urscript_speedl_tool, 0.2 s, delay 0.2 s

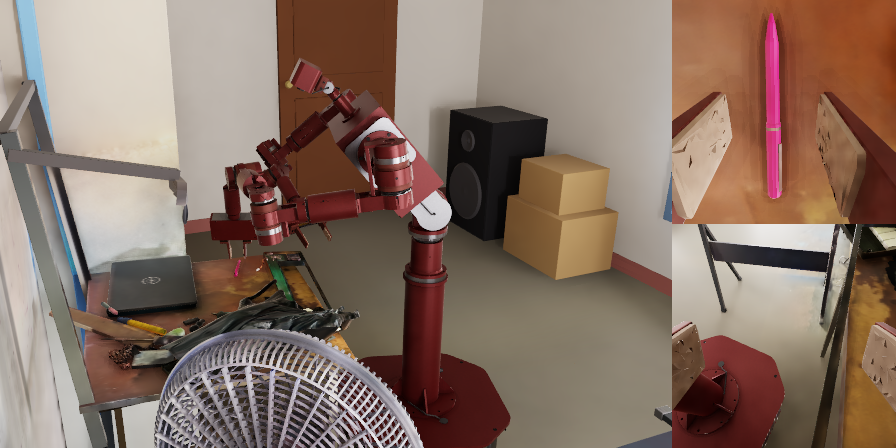R -58 763 1951, 47 56 -69, -85 6 -52, 74. L -308 824 1984, 0 96 26, 100 0 2, 38. Base. Head 0 63. Camera 876, 0 34 94, 100 0 0

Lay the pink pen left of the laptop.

speedl(in_tool([0.000, 0.000, 0.000, 0.00, 0.00, 0.00]), a=5) # right
rq_move(0) # right
speedl(in_tool([-0.008, -0.001, 0.024, 0.00, 0.00, 0.00]), a=5) # left
rq_move(158) # left
set_base([0.000, 0.000, 0.00])
set_head([0.00, 0.00])
